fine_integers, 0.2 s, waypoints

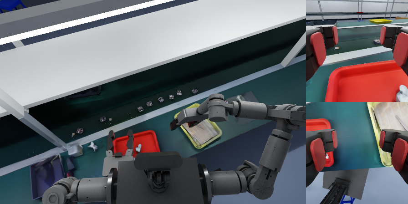R 387 -173 194, 17 20 -96, 17 -97 -17, 106. L 381 226 139, 99 0 -12, -1 -100 -5, 106. Camera -115 13 1293, 53 -1 -85, -5 -100 -2
38686,-17337,19363,-29268,-2317,-2801,10600,38074,22640,13928,-23324,570,-20609,10600

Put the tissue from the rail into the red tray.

38690,-17333,19355,-29271,-2313,-2804,10600,36619,31917,8944,-23461,-1406,-18997,10600
